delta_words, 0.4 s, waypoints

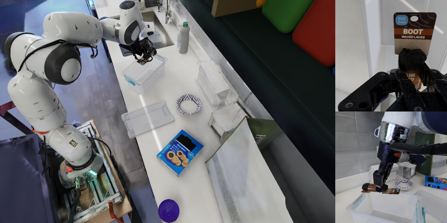R -119 753 908, 15 96 22, -82 0 57, 26. Camera 949, 0 83 56, 100 0 0

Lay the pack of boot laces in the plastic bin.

R down 11 away 7 tipnear 1 tipleft 1 close 10
